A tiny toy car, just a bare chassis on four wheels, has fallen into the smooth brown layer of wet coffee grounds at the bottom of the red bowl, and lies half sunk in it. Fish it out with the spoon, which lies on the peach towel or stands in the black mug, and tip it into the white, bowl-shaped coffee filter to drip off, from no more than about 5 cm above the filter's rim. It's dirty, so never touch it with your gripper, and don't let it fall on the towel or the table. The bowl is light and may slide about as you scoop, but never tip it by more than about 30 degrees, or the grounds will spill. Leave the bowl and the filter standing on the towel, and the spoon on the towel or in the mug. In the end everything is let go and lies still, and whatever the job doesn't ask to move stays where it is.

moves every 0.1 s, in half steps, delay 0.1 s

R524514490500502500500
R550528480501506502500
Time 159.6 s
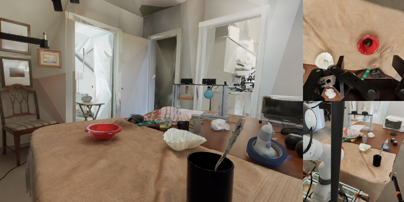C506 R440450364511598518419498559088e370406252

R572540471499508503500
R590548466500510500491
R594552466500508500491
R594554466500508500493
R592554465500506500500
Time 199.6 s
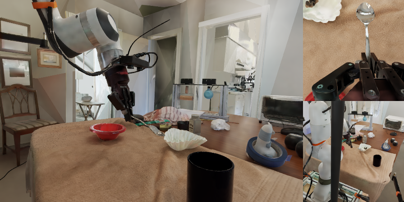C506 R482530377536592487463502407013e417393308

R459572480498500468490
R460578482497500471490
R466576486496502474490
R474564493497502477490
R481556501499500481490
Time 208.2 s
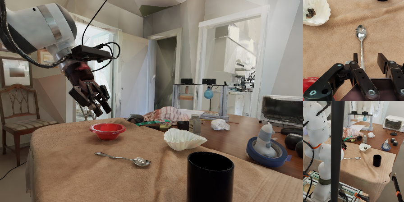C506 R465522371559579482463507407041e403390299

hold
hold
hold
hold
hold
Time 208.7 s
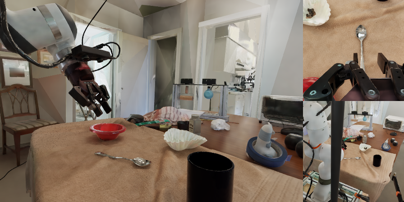C506 R465522371559579482463507407041e403390299

done
